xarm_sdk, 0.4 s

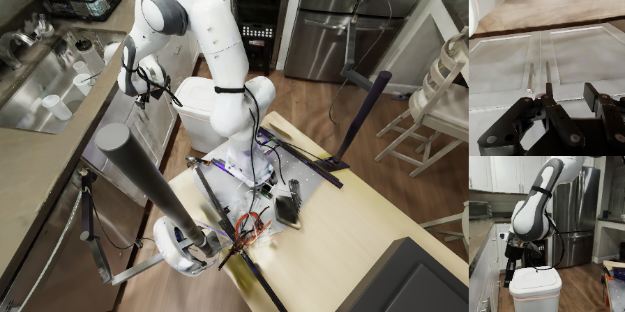R 549 187 -110, 21 20 -96, -59 81 4, 45. Camera -369 341 765, 38 -31 -87, -63 -77 0
arm.set_servo_cartesian([548.6, 187.0, -109.7, 177.4, 16.7, -144.8])
arm.set_gripper_position(438)

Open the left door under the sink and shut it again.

arm.set_servo_cartesian([594.8, 197.1, -171.0, 179.8, 21.0, -137.7])
arm.set_gripper_position(424)
